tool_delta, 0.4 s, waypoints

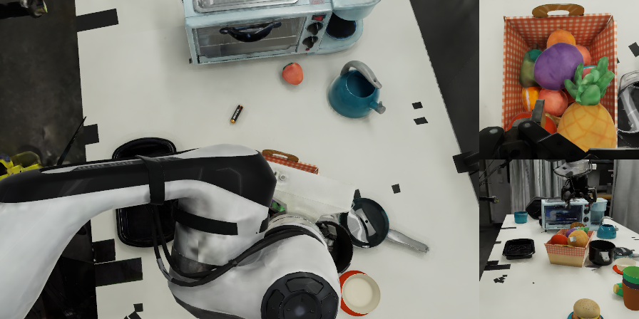R 85 682 88, 9 93 37, 96 2 -27, 87. Camera 914, 0 96 27, 100 0 0

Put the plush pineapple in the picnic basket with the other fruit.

done
